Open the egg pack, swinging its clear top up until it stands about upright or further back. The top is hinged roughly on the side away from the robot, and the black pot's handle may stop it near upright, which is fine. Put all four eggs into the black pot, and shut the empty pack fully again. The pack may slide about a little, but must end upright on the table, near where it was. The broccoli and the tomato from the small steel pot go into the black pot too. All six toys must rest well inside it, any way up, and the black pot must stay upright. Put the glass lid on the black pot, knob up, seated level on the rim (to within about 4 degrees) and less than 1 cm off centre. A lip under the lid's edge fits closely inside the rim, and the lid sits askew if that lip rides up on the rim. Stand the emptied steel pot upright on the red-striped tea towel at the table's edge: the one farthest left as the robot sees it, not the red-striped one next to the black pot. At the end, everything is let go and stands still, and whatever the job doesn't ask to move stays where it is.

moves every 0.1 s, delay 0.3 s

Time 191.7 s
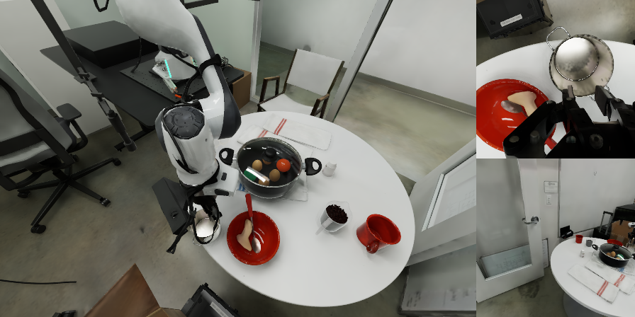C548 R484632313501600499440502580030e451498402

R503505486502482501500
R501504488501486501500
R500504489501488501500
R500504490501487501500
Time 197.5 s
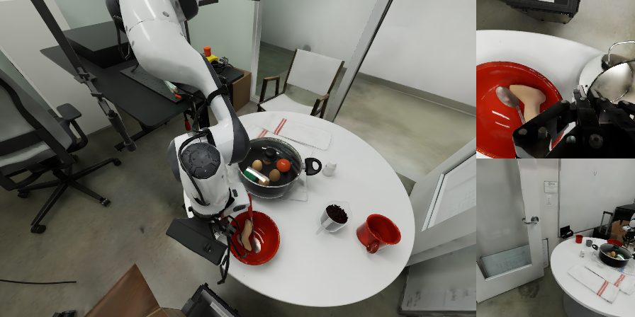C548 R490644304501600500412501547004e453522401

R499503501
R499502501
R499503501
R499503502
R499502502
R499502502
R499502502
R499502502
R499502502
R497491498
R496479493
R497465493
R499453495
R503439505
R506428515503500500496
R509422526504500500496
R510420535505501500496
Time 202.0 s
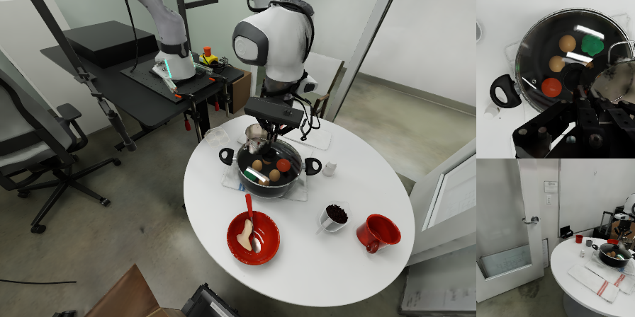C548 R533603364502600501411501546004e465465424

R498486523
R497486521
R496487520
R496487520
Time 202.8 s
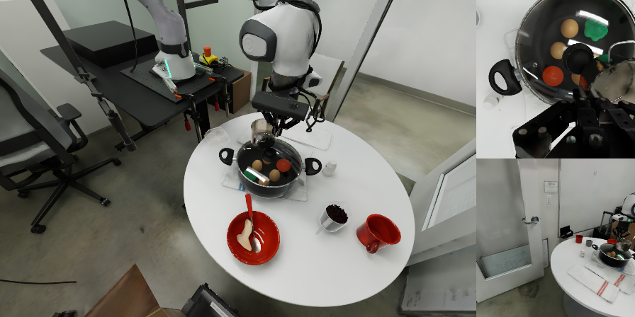C548 R538603371501600502411501546004e467464426

R491486512
R491486512
R491487512
R492490510
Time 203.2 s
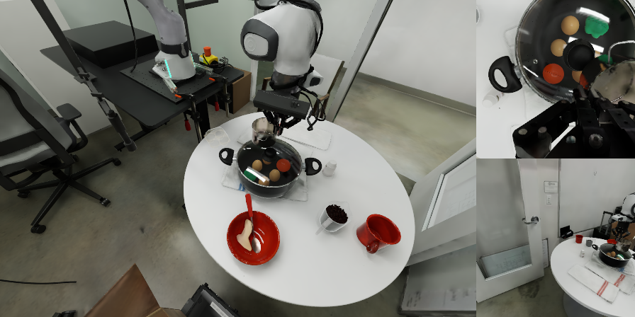C548 R539603372501600501411501547004e467463427

R494494507
R496498503
hold
R500503498
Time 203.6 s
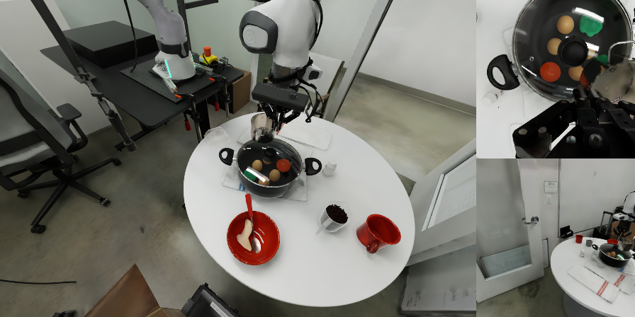C548 R537599374500600500412500548004e466461429

R501503497
R503502498
R503502498
R504503499
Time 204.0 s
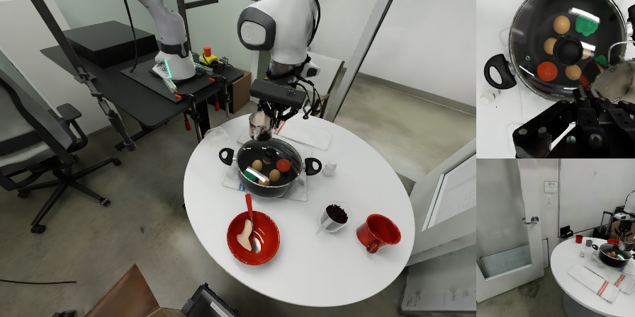C548 R536599375500600500412500548004e466459431

R503503498
R503503498
R502503498
R502502498
R502501497
R502500497
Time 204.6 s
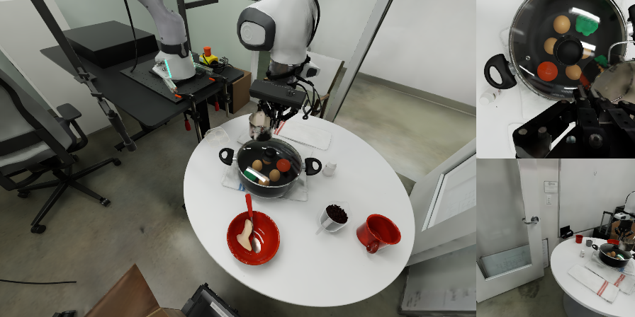C548 R536599375500600500412500548004e466459430

R501500498
hold
hold
hold
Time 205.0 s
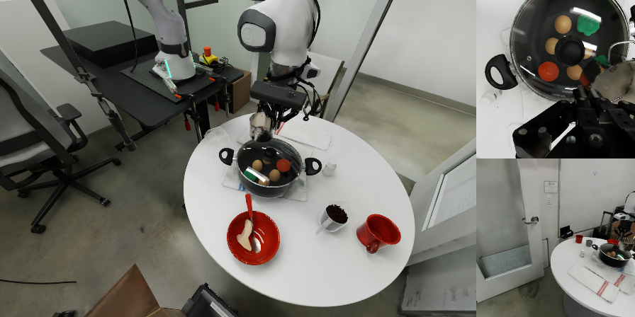C548 R537599375500600500412500548004e466460430

R509500512
R519501523
R527502532
R532504537
R534504538
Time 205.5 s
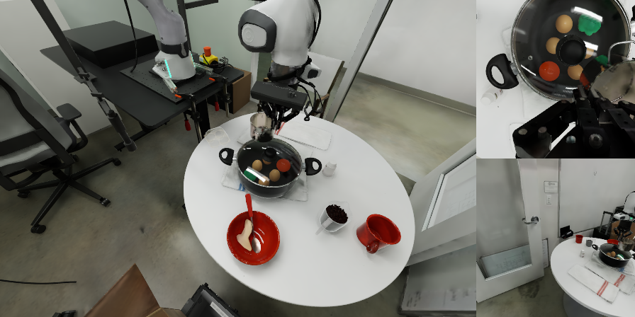C548 R538599376501600500412501547004e466460430

R533504536
R534505534
R534505533
R534505531
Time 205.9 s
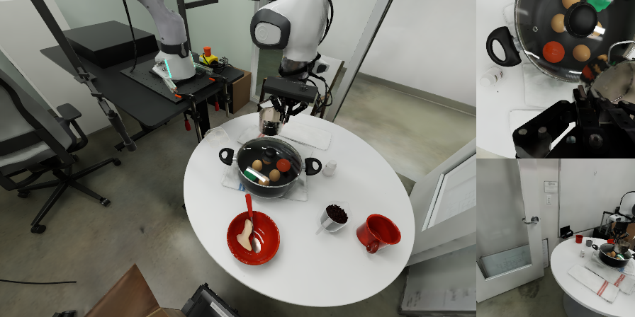C548 R547600386501600501411500546004e471461432

R534506531
R535507532
R534508531
R533511532
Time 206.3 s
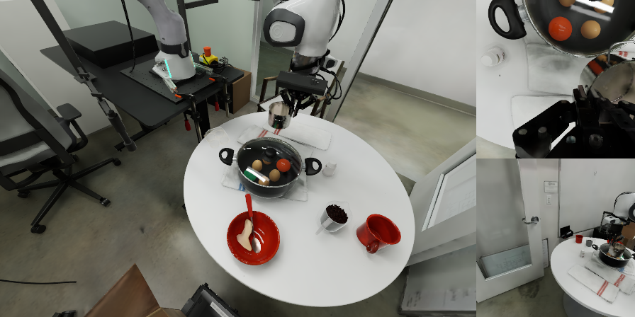C548 R557601397501600501411500546004e476462435

R532514532
R530515530
R529519530499502501496
R527522529499502502496
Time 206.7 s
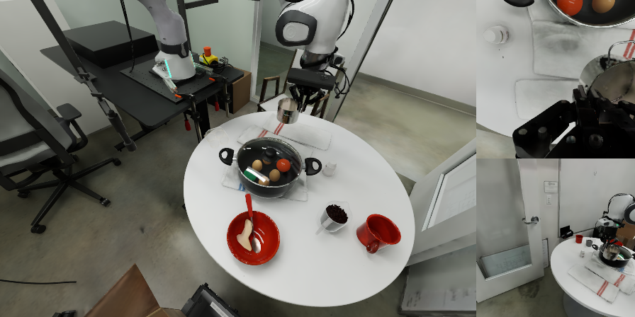C548 R568603407502600501411501546004e482465437

R526524527498503502496
R526527527498503501496
R527528527498503501496
R527529527498502501496
